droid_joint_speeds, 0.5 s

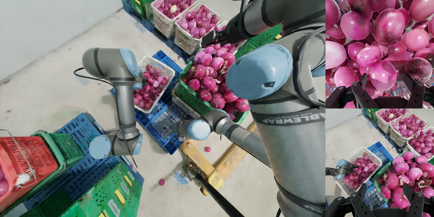R joints -72 -54 -112 -78 84 14, 371 -324 1056, 47 1 -88, 3 -100 0, 88. L joints -98 -152 -103 -13 90 152, 558 61 366, 0 -1 -100, -35 94 -1, 88. Camera 56 -33 1381, 19 -9 -98, -15 -99 7

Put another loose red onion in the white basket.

[0.00, 0.00, 0.00, 0.00, 0.00, 0.00, 0.00, 0.14, 0.35, -0.13, -0.30, -0.04, 0.04, 0.00]
